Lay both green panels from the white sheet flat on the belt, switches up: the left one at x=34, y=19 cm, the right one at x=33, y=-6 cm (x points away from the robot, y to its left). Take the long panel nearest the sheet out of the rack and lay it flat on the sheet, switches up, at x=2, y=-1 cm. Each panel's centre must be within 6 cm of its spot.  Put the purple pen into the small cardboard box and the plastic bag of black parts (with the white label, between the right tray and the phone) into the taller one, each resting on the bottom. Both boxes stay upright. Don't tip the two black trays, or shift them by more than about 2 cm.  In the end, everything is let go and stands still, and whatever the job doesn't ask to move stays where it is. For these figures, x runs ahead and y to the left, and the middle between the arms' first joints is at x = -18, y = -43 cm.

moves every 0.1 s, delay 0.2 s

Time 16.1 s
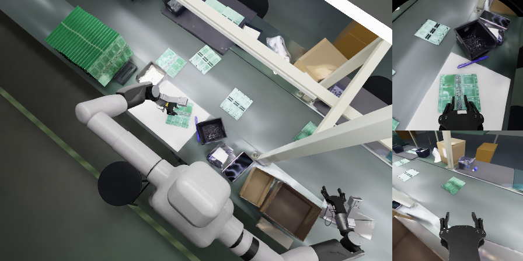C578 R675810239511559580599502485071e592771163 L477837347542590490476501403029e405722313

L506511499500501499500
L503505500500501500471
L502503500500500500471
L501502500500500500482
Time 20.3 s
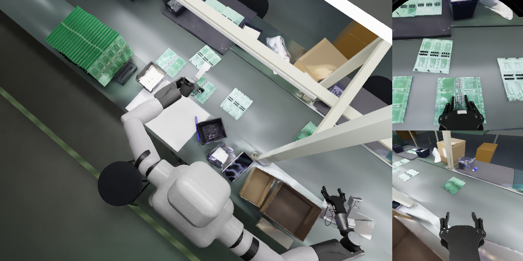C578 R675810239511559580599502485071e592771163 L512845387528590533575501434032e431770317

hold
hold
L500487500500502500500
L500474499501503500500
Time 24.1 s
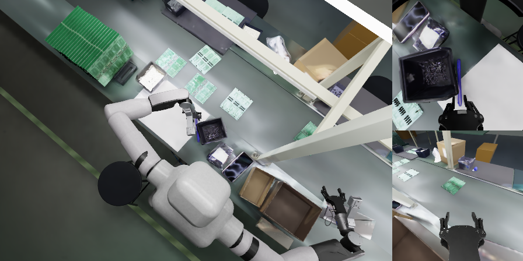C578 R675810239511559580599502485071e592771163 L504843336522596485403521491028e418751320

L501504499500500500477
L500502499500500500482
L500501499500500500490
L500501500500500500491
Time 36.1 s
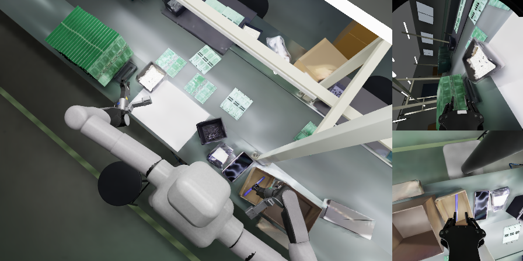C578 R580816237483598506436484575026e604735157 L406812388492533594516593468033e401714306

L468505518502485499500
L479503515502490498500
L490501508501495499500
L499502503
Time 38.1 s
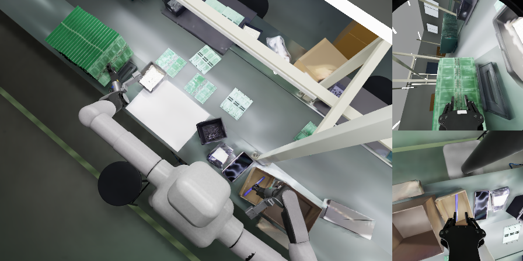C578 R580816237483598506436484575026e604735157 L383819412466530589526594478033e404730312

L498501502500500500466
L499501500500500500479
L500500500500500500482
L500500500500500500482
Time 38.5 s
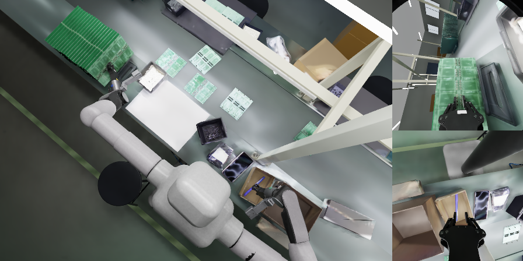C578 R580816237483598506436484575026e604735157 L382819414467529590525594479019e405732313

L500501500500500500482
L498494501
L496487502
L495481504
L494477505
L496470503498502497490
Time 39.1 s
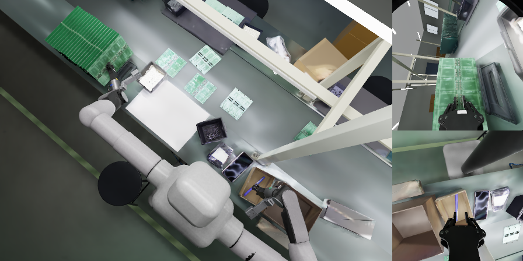C578 R580816237483598506436484575026e604735157 L382818414467530590526594478019e404729312

L497463501495505495490
L508468485491510488490
L523482467487515481490
L528493456486516480490
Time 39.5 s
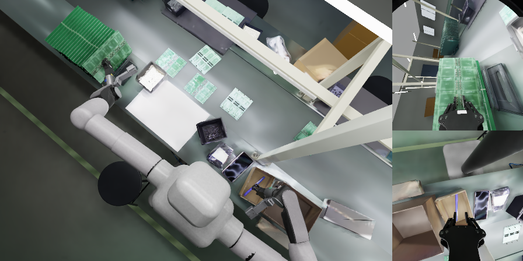C578 R580816237483598506436484575026e604735157 L382808414475538589531590470019e402718308

L527498453488515481490e506465488
L530504452488516482490e507476495
L530509450488517484490
L531510450489517486490
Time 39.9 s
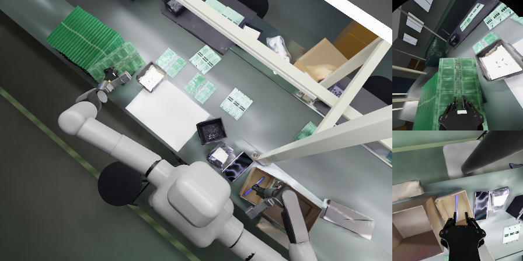C578 R580816237483598506436484575026e604735157 L397806396512557581545570445019e401702300

L533511449490517488490
L535512450489518491490
L537514450489518494490
L540515453488518498490e506496507
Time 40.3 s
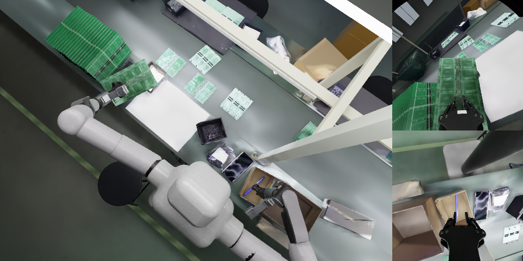C578 R580816237483598506436484575026e604735157 L412810375544564563539550423019e402699300

L543517454487519501490e508495508
L545519460486519504490
L545521464485518507490
L548523472485517509490
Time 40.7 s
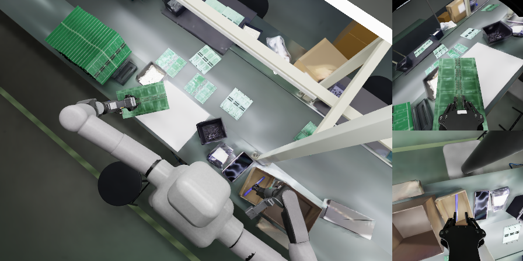C578 R580816237483598506436484575026e604735157 L429818355559573535515533407019e404698302

L548526477484517510490
L541530486485514506490
L532534494488511503490
L516531500494505501490
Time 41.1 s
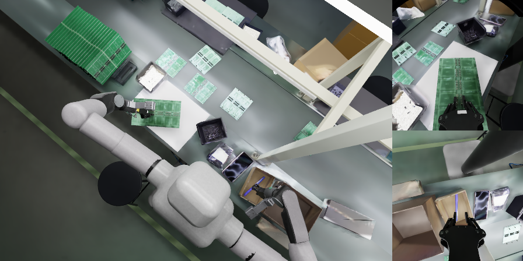C578 R580816237483598506436484575026e604735157 L446829342552586502488509401019e405701305

L508524502
L500517500
L500512500
L500506500500500500515
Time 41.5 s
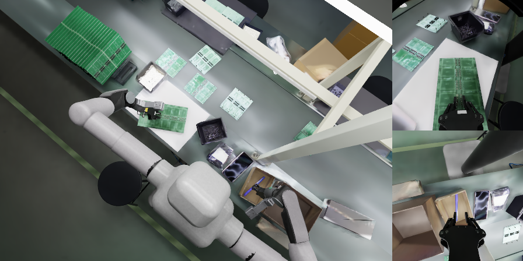C578 R580816237483598506436484575026e604735157 L452841341550586491481501402019e404713310

L500501500500500500515
L500499500500500500512
hold
hold
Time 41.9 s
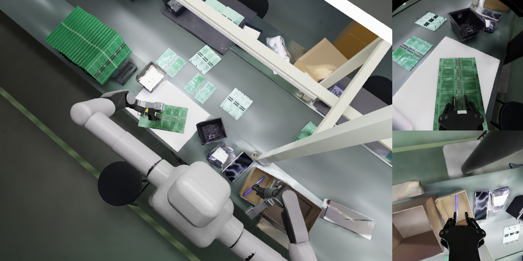C578 R580816237483598506436484575026e604735157 L452843341550586491481501402031e404715310

hold
R497502507501507503500 L500487500
R494503514501514506500 L500474500
R490505519501522510500 L494462506
R487506523502528513500 L489456511
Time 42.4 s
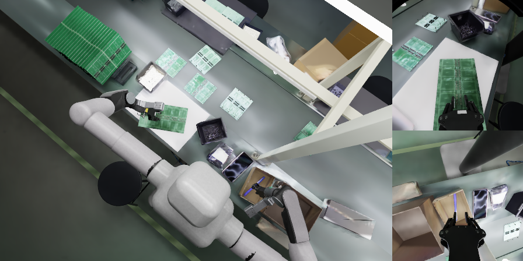C578 R580816239481598509442482580026e604735157 L452840341550586491482500402032e404713310

R486506522502530514495 L488462513
R486506520502530515495 L490470510
R486507519501530516491 L495484505
R487507519500530516494 L498495503
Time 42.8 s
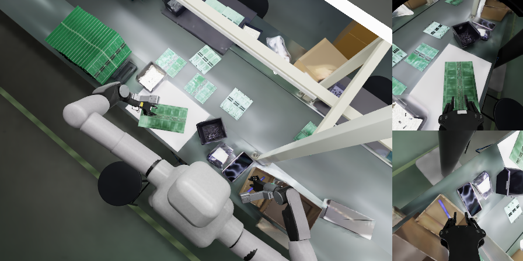C578 R574817250468592523484471594024e605737158 L448824344550586491481500402032e405701306

R486508521500530515491
R485509523500530515494
R482509525499530515493
R482510528497529515495
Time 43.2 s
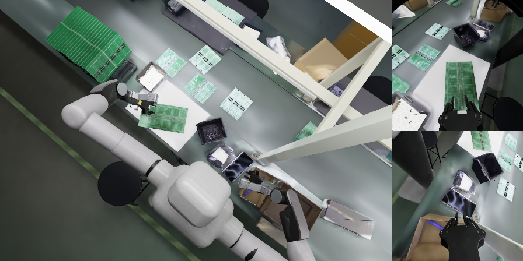C578 R570819260464583542535471589014e604739157 L447822345550586491481501402032e406699305

R480511533497528513490
R481513537496527511493
R481513542495525508500 Le495503495
R484514547495525506500 Le494504495
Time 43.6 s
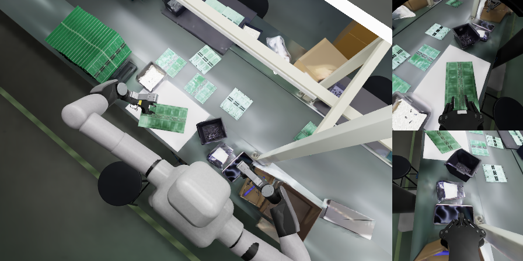C578 R565824272471579554575484565000e603750163 L447821345550586491481501402032e405699305

R484511545497522506500e471565537
R485511540498519506500
R487508529499515506500
R488505519500512505500
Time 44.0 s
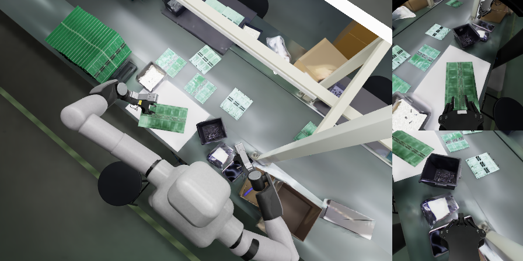C578 R561829289485581556593493535000e596774176 L447821345550586491481501402032e404700304

R494503508500507503500
R495502502e499501501
R500501500e504497500
hold
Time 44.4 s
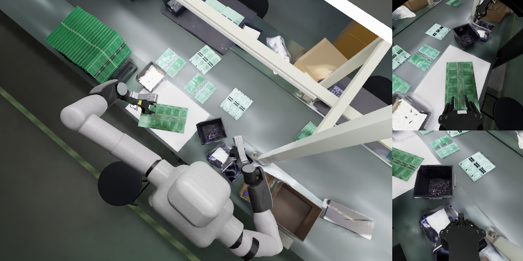C578 R557831296489581558598498522000e587785182 L447821346550586491481501402032e404700304

hold
hold
hold
hold
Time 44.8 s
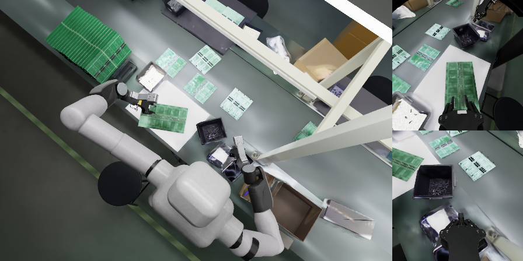C578 R558831296489581558598498522000e588784182 L447822345550586491481501402032e404700304

R500513504500498500500
R499525509500497500500
R501529508500497500500
R499525508500497500500
R500519505
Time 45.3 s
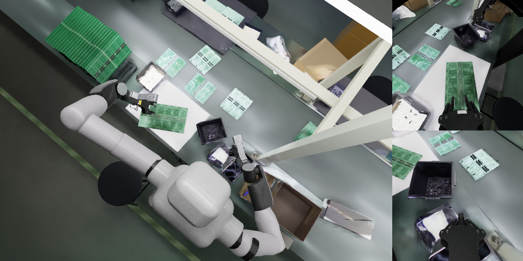C578 R557837298487581558597498524000e589784183 L447822345550586491481501402032e404700304

R499512505
R494505499500498500500e504497502
R488501493e505496497
R484499487500497500500
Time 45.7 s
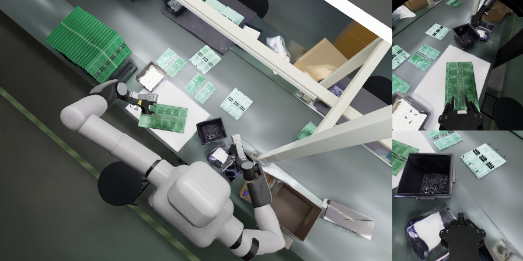C578 R557844300486581557596498526000e589784185 L447822345550586491481501402032e404700304

R479500483500496500500
R476501479500496500500
R473502478500496501500
R473502478499496501500
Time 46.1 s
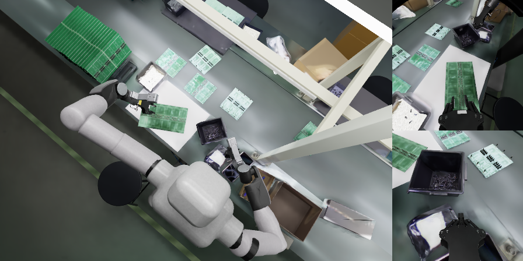C578 R551844295484581557595497530000e590783183 L447822345550586491481501402032e404700304

R474502478499496500500
R474501478500496500500
R474501478499495501500
R476501480499496501500
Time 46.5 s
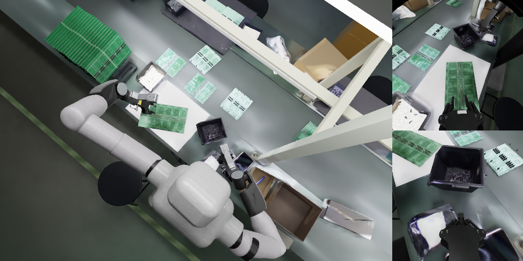C578 R541844287481580556594497535000e589783179 L447822345550586491481501402032e404700304

R479501482500497500500
R482502485
R486501488499498501500
R495490496
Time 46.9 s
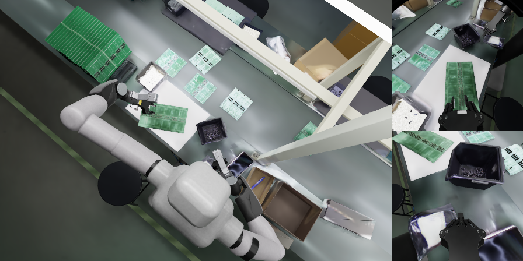C578 R533844281479580555592497540000e588782176 L447822345550586491481501402032e404700304

R503480502
R503474501498505511514
R499473495494510523509
R495482483492511528518
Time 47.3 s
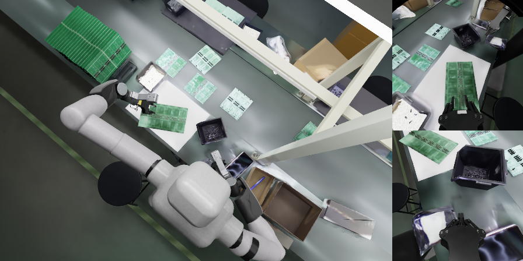C578 R531839279475581554592502540001e587781174 L447822345550586491481501402032e404700304

R492487477491512529511
R489496466489513528520
R486499463489514528514
R484505456487516526520
